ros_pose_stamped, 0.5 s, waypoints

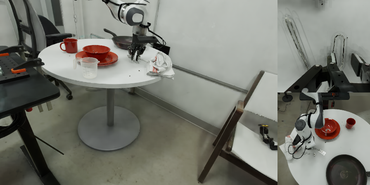R 757 -146 19, 2 8 -100, -95 32 1, 32. Camera 19 -754 353, 69 50 -53, 64 -76 11
pose: {position: {x: 0.7573, y: -0.1463, z: 0.0195}, orientation: {x: -0.581, y: 0.813, z: 0.028, w: 0.033}}
gripper: {position: 0.0320}

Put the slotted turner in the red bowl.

pose: {position: {x: 0.7642, y: -0.1450, z: 0.0125}, orientation: {x: -0.574, y: 0.818, z: 0.027, w: 0.034}}
gripper: {position: 0.0318}
